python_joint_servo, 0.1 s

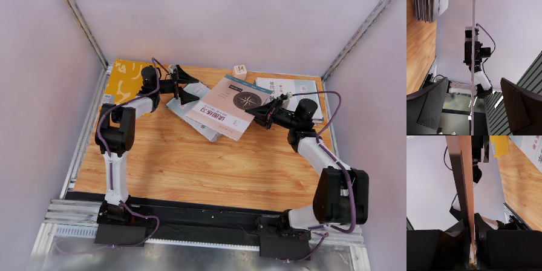R joints 1 92 51 23 -59 87, 378 -137 232, 48 86 -17, -27 -4 -96, 6. L joints -7 132 87 43 71 -103, 483 71 198, 21 -98 -2, 27 4 96, 77. Camera -42 17 921, 41 1 -91, 7 -100 2
right.servo_j([0.019, 1.613, 0.895, 0.405, -1.025, 1.519])
right.gripper.move(0.006)
left.servo_j([-0.127, 2.296, 1.512, 0.747, 1.236, -1.799])
left.gripper.move(0.077)

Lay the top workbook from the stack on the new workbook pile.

right.servo_j([0.017, 1.605, 0.893, 0.397, -1.018, 1.512])
right.gripper.move(0.000)
left.gripper.move(0.078)
